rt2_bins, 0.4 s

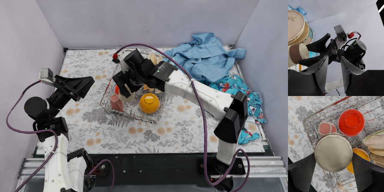R 294 108 229, 43 59 -68, 77 -64 -7, 67. L 249 234 343, 81 -57 15, -24 -8 97, 26. Camera -128 22 849, 52 2 -86, 0 -100 -2

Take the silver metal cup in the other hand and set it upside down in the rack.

0 128 128 128 127 127 129 115 128 128 128 128 128 128 183
